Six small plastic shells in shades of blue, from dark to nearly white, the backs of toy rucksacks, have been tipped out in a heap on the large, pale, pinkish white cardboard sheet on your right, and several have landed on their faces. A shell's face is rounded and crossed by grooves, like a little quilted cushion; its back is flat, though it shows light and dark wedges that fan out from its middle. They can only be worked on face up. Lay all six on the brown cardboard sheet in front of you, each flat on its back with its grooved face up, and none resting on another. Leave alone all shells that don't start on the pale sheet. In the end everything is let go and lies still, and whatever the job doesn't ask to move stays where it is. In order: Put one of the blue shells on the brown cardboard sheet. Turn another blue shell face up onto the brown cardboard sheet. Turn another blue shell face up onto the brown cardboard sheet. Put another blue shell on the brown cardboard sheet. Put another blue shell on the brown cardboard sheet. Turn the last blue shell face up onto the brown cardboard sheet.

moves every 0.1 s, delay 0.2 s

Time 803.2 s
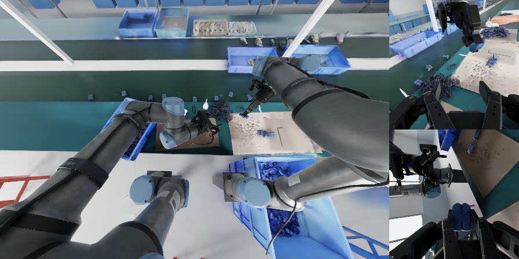C568 R563633325428538441524592530035 L533635323576537554554510416070

R477485505488513514490 L520483501507495483500
R478486504487512513490 L520483500507495484500
R479486504487512513490 L519485500507495484500
R479487504487512513490 L518485500507494484500
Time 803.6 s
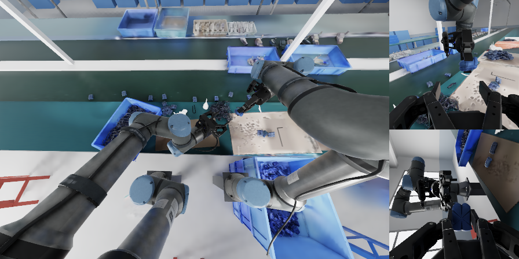C568 R555628327415515450511599512035 L541628323578515561561505421070

R487492503492508509490 L511492500504496490500
R494497502497503504490 L505497499501499496500
hold
hold
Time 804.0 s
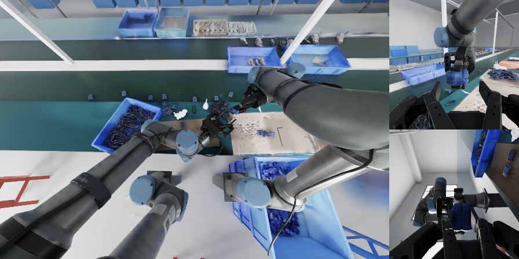C568 R550624328409500458500600500035 L545624323575500566566500425070

hold
hold
L504499505
L508498510
L511498513
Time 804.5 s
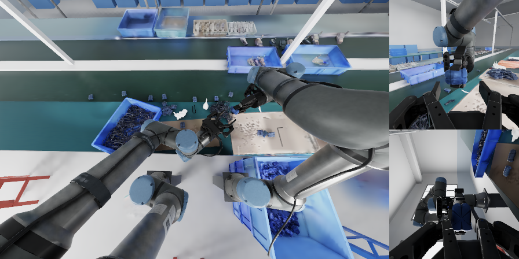C568 R549624328409500458500600500035 L546624323576501565565500424070

L511499512
L510500510
L509500508
L508500507
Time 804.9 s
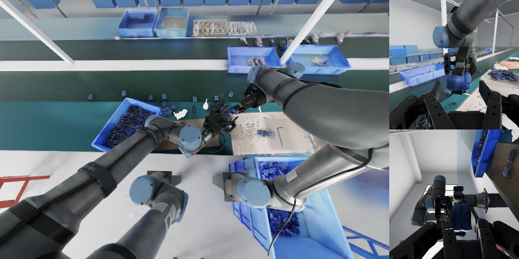C568 R549624328409500458500600500035 L549624328576500565565500424070

L507500505
L505500504
L503500502500500500460
L502500501500500500460
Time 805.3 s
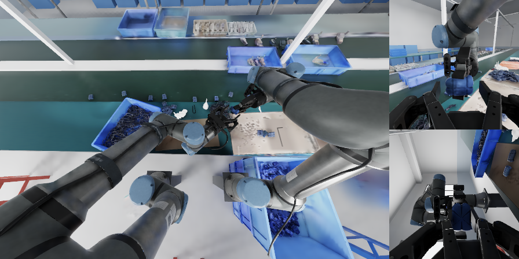C568 R549624328409500458500600500035 L552624330576501565565500424070

L501500500500500500460
L501500500500500500460
L501500499500501500460
L501500499500501500460
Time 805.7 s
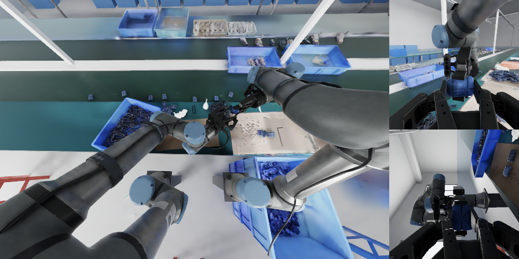C568 R549624328409500458500600500035 L552624331575501566566500425047

R500500500500500500540 L501500499500501500460
R501500500500500500540
R505500504500500500540 L496500496
R509500507500500500540 L492500492
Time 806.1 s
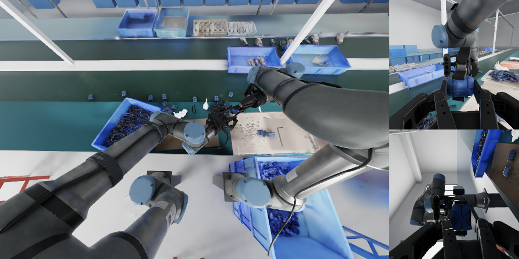C568 R549624328409500458500600500043 L552624330576501565565500424047

R512503507502499497532 L487504491499501502490
R512505503504497495519 L487507492498502505490
R512506502505496494505 L486508493497502507490
R512505501506496494500 L487507492497502507490
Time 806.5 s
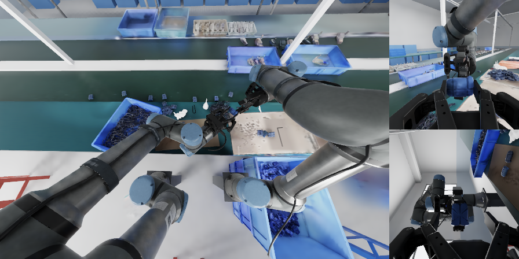C568 R553625330410503456503600502087 L548624328577503564564501423047

R511505502506496494500 L487506493497502507490
R511506500506496494500 L487507494497502507490
R511506500505496495500 L487508495497502507490
R512507498505496494500 L487508495498502507490
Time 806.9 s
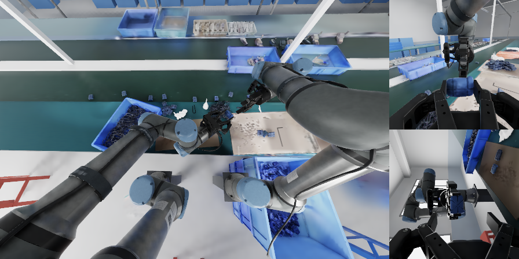C568 R557628331413513452510599510087 L544627325578513562562504422047

R512507499506496494500 L487508495498503507490
R511506499506496494500 L488508495498503507490
R511506498506496495500 L488508496497502507490
R511507498505496494500 L488508496497502507490
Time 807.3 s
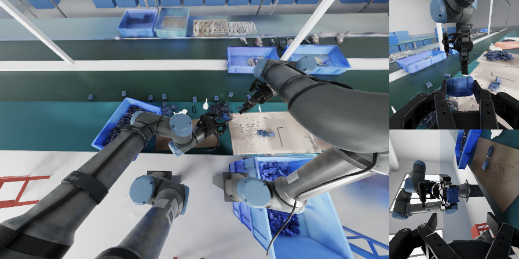C568 R561630330417523448516597517087 L539631323578522559559506419047

R511508498506496494500 L487508495497502507490
R511508498506496494500 L487509495497503507490
R511507498506496494500 L487509495497502507490
R511507498505496494500 L487509496497502507490
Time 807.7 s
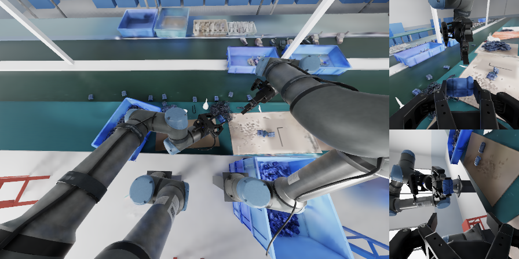C568 R565633329422532446522594525087 L534634321577531555556508417047

R511507498505496494500 L487509496497502507490
R510507497506496494500 L487510496497503507490
R510508497506496494500 L487510496497503507490
R510507497505497494500 L488509495497502507490
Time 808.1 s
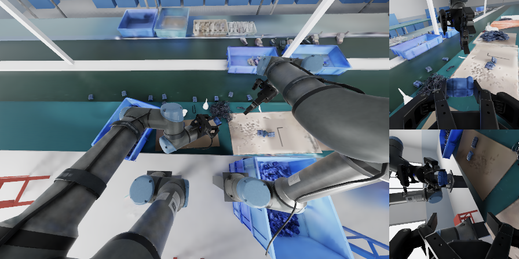C568 R569636329428542444527590533087 L530637320576540552552510415047

R511508498505496494500 L488509496497502507490
R511507498506496494500 L487510496497502507490
R511508497506496494500 L487510496497503507490
R510507497506496494500 L487510495497503507490
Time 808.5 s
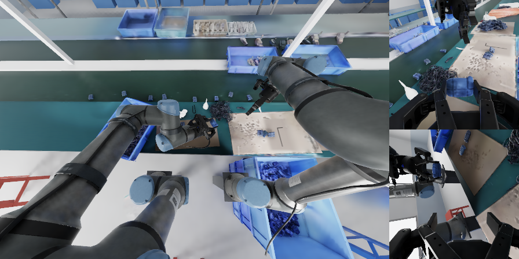C568 R573639328435551444532586540087 L525641318573549548549512414047

R510507497505496494500 L488509496497502506490
R510507498505496495500 L487510496497502507490
R510508498505496495500 L487510496497502507490
R510508498506496494500 L487511496497503507490
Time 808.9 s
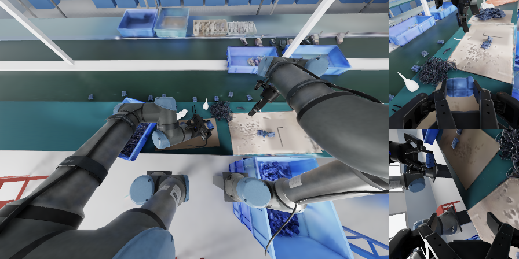C568 R577642327442559444536580548087 L521644316570557544545512412047

R510508497506496494500 L487510496497502507490
R510507497506496494500 L487510496498502507490
R510508497506496494500 L487510496498502507490
R510508498506496494500 L487510496497502507490
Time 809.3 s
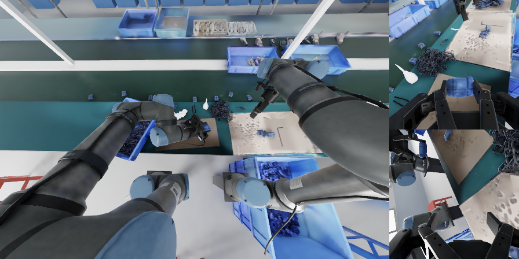C568 R581645326449567446539574555087 L516648314566564539541513410047

R510508498505496494500 L487511495496502507490
R510508498505496494500 L487510496497502507490
R510507497506496494500 L488510496497503507490
R510507497506496494500 L488510496497503507490
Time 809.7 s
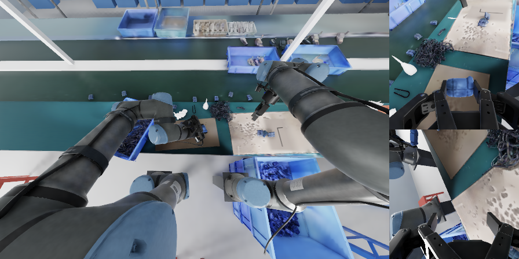C568 R584648325457574448541567562087 L511651313561571535537513408047

R510507497506496494500 L487511496497502507490
R510508498505496494500 L487511496497502507490
R511508498506496494500 L487510496497502507490
R510508498505496495500 L488510496497503507490
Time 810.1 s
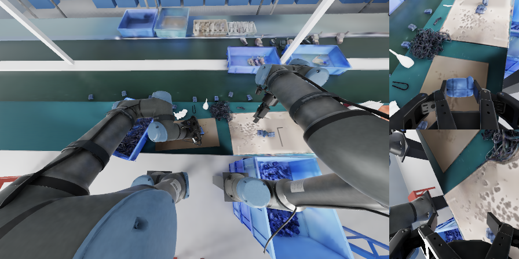C568 R588651324466581452542559569087 L507655311555578531533513407047

R510508497506496495500 L487510495497502507490
R510508497506496494500 L487511496497502507490
R510508497506496494500 L488511495497502507490
R510508498506496494500 L488511496497503507490
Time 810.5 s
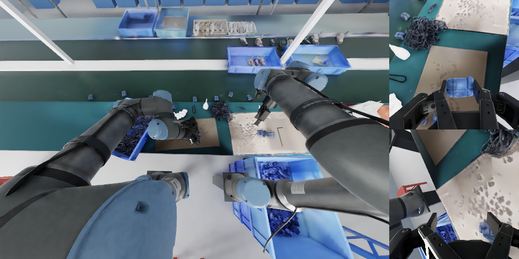C568 R592654323474586456542551575087 L502659310548584526530512405047

R510507498505496495500 L488510495497503507490
R510507498506496494500 L488510496497503507490
R510508498505496494500 L488510495497502507490
R510508498506496494500 L488511495497502507490
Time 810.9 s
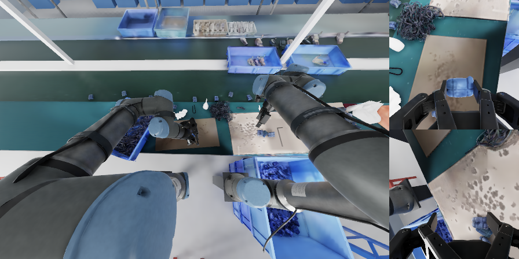C568 R596657322483590461541543580087 L497662308541588521525511404047

R510508498506496494500 L488511495497502507490
R509507497506496494500 L489511496497503507490
R509508497506496494500 L489510496496503507490
R510508498505496494500 L488511496496503507490
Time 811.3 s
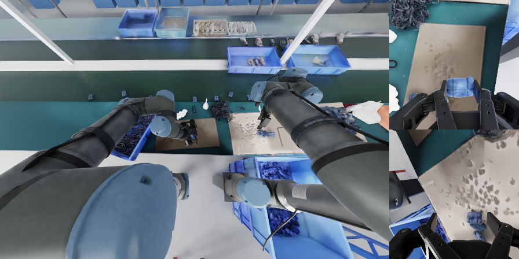C568 R599661321492594467540533585087 L493666307534593517522510403047

R510508498506496494500 L488511495497502507490
R510508498506495494500 L488511495497502507490
R509508497506496495500 L489511496497502507490
R509508498505496495500 L489512496497503507490
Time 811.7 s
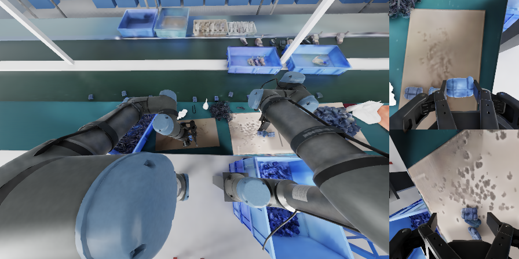C568 R603664321501596474537524590087 L489670305526596512518508402047

R509507498505496495500 L490511496497503507490
R508507498505496495500 L490510496497503506490
R507507498505497495500 L491509497497502506490
R507506499504497496500 L492508497498502505490
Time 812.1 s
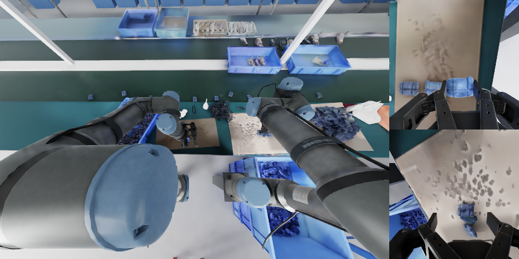C568 R606667320509598480534516593087 L485674304518598508514505401047

R506505499504497496500 L493508497498501505490
R505504499503498497500 L494507498499501503490
R504504499503498497500 L495507498499501503490
R504504499503499498500 L496506498499501503490
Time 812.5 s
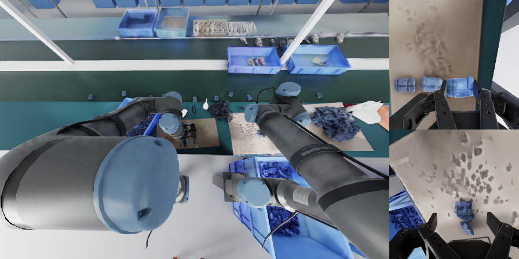C568 R609669319514598485531510595087 L482677303512599505512504401047

R503504499503498498500 L496507498498501504490
R503503499502498498500 L497506499498501503490
R503503500502498498500 L498505499499501502490
R503503500502499498500 L498505499499501502490
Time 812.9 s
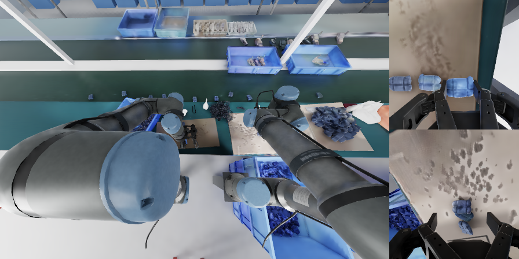C568 R610670319517598488529506595087 L480679303508600503511502401047

R502503500502499498500 L498505499
R502502499 L498505499499501502490
R502502499502499498500 L498503499
R502501500 L498503498499501502490
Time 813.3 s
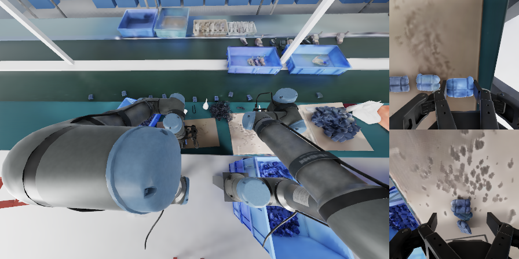C568 R611671319520598490528504596087 L480681303506600503510502400047

R501501500 L498503499
R501501500501500499500 L498503499499500502490
R502502500 L498503499
R502502500502499499500 L499503499499500502490
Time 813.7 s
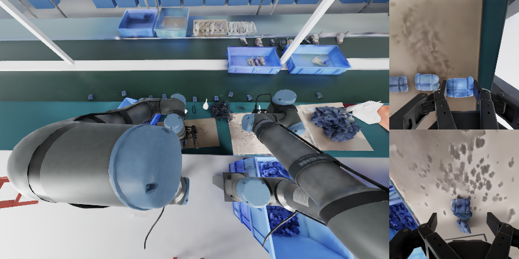C568 R611672319521597492527502596087 L479682302504600502509501400047

R501502500 L499503499
R501502499501499499500 L499503499499501502490
R501501499 L498503499
R502501499501499499500 L498503499
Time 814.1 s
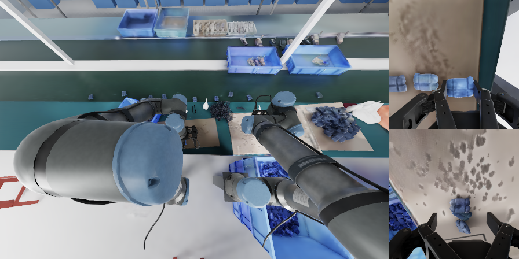C568 R612673319522597494526500597087 L479682302502600501509501400047

R502501500502499499500 L498503499500501501490
R502502500 L498503499
L499502499
hold
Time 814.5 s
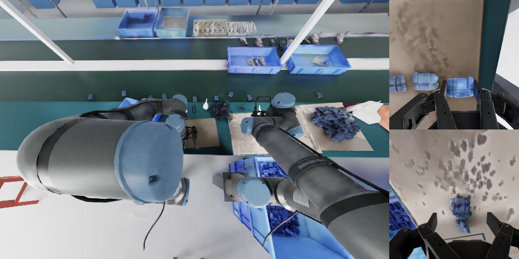C568 R612673318524597495525499597087 L478683302501600501508501400047

hold
hold
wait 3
R501505500499501499480 L500501500
R502511500497501498480 L500502500
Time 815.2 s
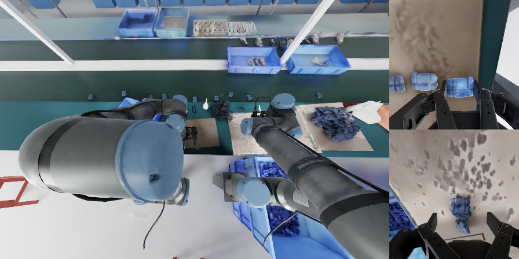C568 R612674318524597495525498597087 L478683302501600501507501400047

R503516499496502497480 L500503500
R503516499496502497500 L501502500
R503516500497502497500 L501502500
R503516500496502498500 L501502500
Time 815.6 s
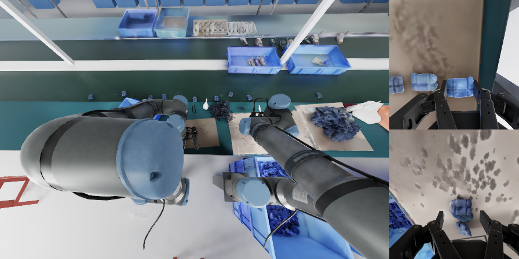C568 R613678318527596491527501596067 L478684302500600500507500400047

R503515500497502498500 L500502501
R503511500 L500503501
R502509499 L500505501499500499490
R501507499 L501505501
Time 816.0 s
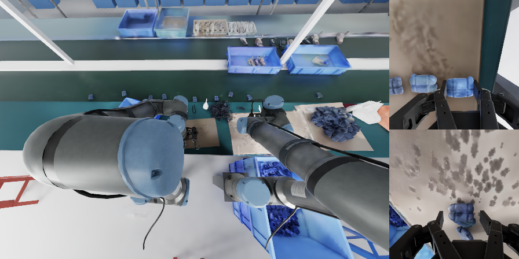C568 R615683318529595487529504596067 L478685302500600500507500400047

R502506499 L501505501
R502504499 L501503501
R501503499 L500503501500500499490
R500502500499500500460 L500501500500500499514
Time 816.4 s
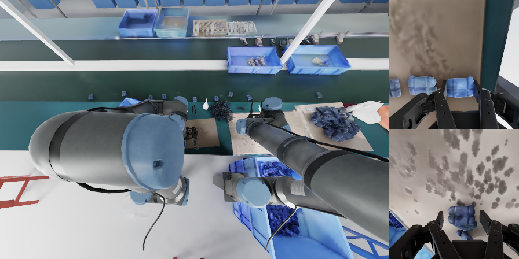C568 R615686318529595487529504596067 L478687302501600500507499400047

R500502500499500500460 L500501500500500499512
R500501500500500500460 L500500500500499500512
R500500500500500500460 L500500501501499500507
R500500500500500500460
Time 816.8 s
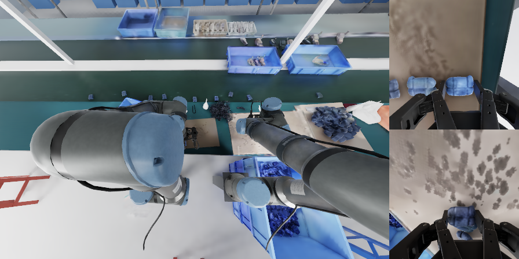C568 R615686318529595486529505596047 L478687302502600499507499400059

R500500500500500500460
R499491500500500500460 L500491500
R498482501 L500482499
R491470502 L490469506501493499528
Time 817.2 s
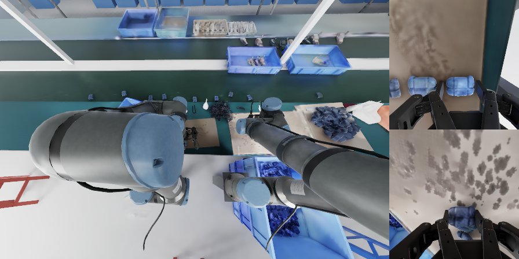C568 R615686317529595486529505596047 L478687302502600500508500400059

R484466503 L479463513502486497528
R477464504 L469462519503481497527
R476466505 L467466519503481497514
R474469505 L466469519502481497500
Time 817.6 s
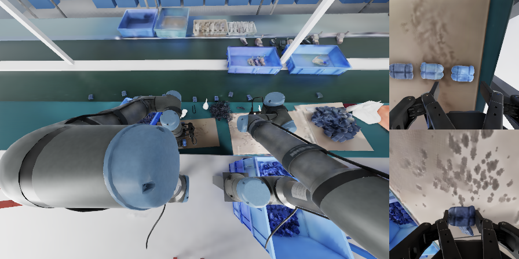C568 R609673318529595486529505596047 L470673306505600503524502403087

R474470505 L466470519502481497500
R474471504 L467471519503481497500
R475472504 L468473519503481497500
R476474504 L469474518503481497500
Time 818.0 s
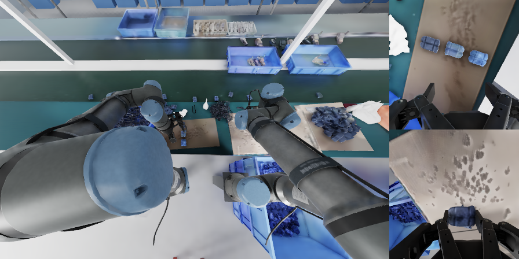C568 R601663320529595486529505596047 L460663312507600506544503410087

R476475504 L470475518503481497500
R477475504 L471476517503481497500
R477476504 L471477517503481497500
R478477504 L472478516502481497500
